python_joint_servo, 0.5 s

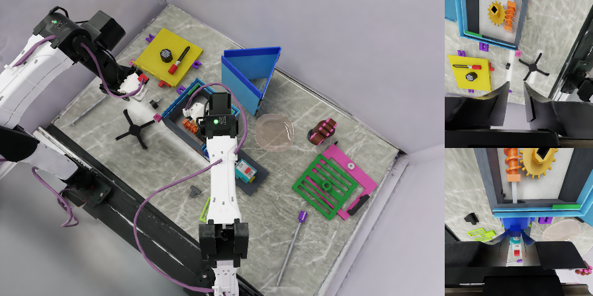R joints 38 129 120 -71 -11 -47, 362 -21 114, 3 26 -96, 100 -8 1, 24. L joints 0 98 101 -88 25 81, 315 267 223, 7 -43 -90, -99 -13 -1, 34. Camera 201 -149 883, 20 15 -97, 58 -81 0
right.servo_j([0.656, 2.245, 2.090, -1.232, -0.187, -0.815])
right.gripper.move(0.024)
left.servo_j([0.001, 1.702, 1.756, -1.535, 0.435, 1.408])
left.gripper.move(0.034)

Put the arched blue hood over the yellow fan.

right.servo_j([0.652, 2.249, 2.102, -1.222, -0.178, -0.819])
right.gripper.move(0.048)
